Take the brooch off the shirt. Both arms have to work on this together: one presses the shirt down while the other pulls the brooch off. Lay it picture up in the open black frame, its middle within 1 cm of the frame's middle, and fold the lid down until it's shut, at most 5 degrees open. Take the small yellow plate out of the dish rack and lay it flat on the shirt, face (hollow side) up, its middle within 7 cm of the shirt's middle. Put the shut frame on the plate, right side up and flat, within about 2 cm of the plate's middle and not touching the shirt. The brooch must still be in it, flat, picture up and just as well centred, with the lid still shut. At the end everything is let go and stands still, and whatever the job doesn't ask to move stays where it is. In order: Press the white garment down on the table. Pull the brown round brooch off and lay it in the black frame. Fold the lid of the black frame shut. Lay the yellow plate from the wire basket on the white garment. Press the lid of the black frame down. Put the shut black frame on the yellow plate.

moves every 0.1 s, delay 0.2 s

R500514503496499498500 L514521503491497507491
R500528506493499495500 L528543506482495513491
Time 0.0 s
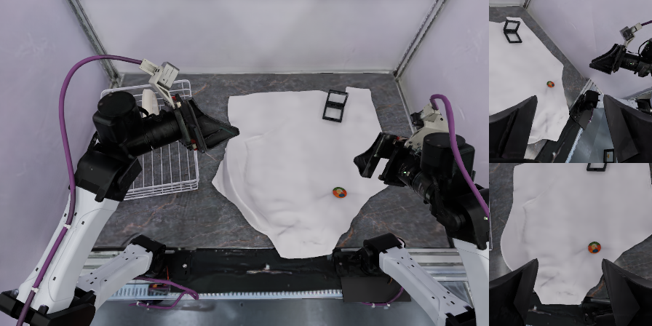C561 R573646335485552584596529500083 L489617340587508548542437434082

R500540508489498493493 L540561508474492519484
R499544511489497491493 L541569515471488523490
R499541513490496491491 L536567520471483524484
R499539514491496492495 L533561519473482523491
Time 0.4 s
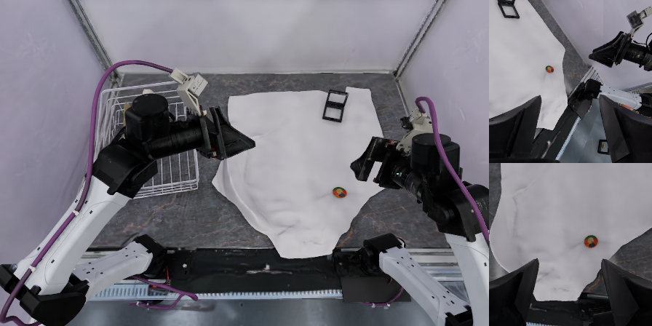C561 R573655336486560579597525498079 L500630339586528542549433444068

R500538514492496492493 L532553517475482521484
R499537515492496492495 L534551516475483520490
R499538515492496492493 L536553514474484520484
R500538516493497492500 L537556512473485521491
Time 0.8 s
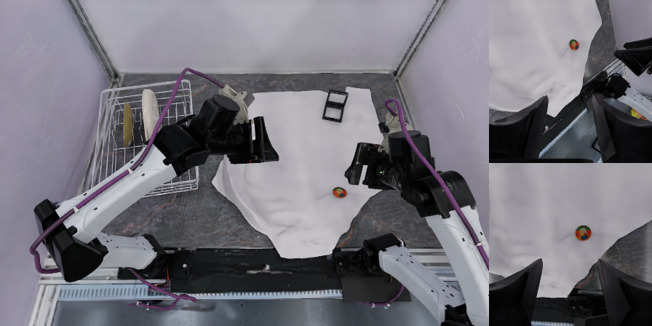C561 R573669338489572568599517498070 L514654343568563537573438471050

R500538516493497492493 L537556509472486521485
R501538516493497491500 L537556507472486521490
R502537516494497492494 L535557505472486521484
R503537515495497492500 L532558502471487522490
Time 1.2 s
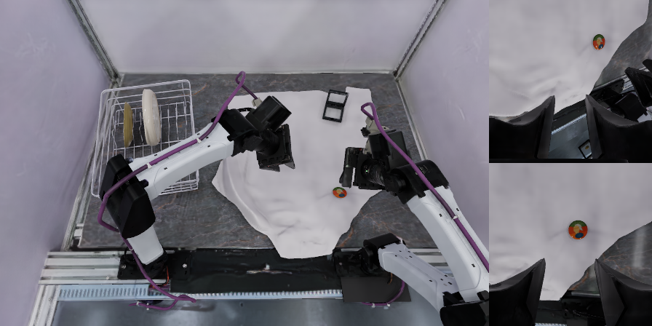C561 R573683340492582557599510499063 L528674347547585524588453496033

R503537513497498493500 L525554498479490516494
R503533512500498494500 L518550493486494510500
R503532512502499495500 L511545488492496505500
R502532511504499496500 L516540491497498501500
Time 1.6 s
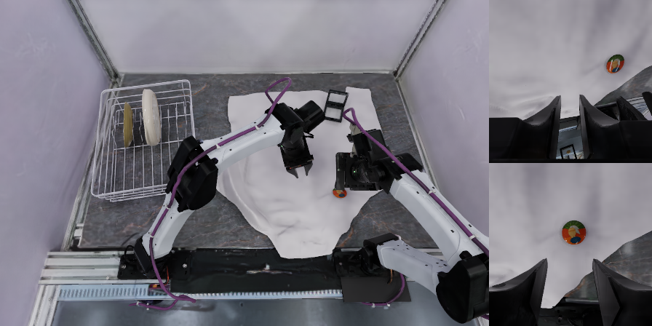C561 R573697342496589546600504501058 L540695351526596507595473514020

R502520510505500497500 L515531495
R501508510505500498500 L511522497
R501498511506500498500 L505510499
R501497509505500498500 L503500500
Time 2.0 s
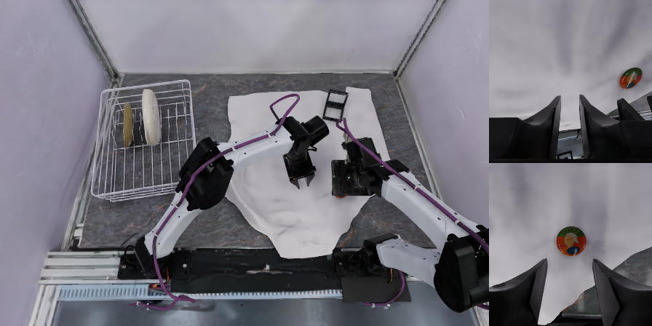C561 R573707342497589545600502501058 L543707348523597504596477516020

R502498506503500497500 L501499499
R503499504502500497500 L500499498
R503499503 L500499498
R502499502 L500499497
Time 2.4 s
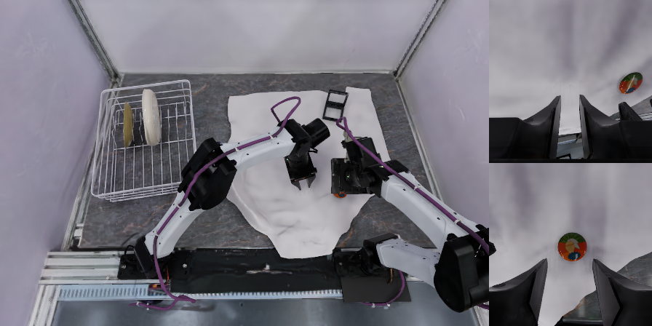C561 R573706344497588547600502501058 L544708349523597504596476517020

L499499498
L499500498
L499499498
L500499498
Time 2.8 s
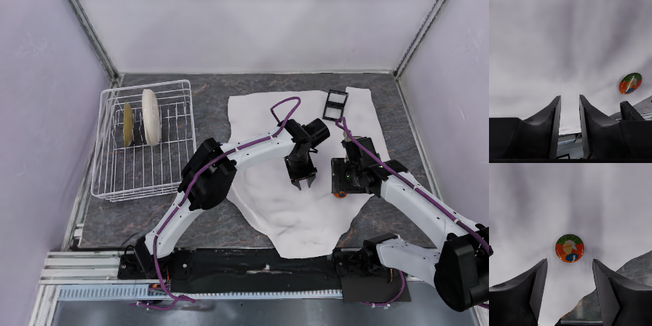C561 R574706345500588548600500501058 L544708349523597504596476518020

L500499498
L500499498
hold
hold
hold
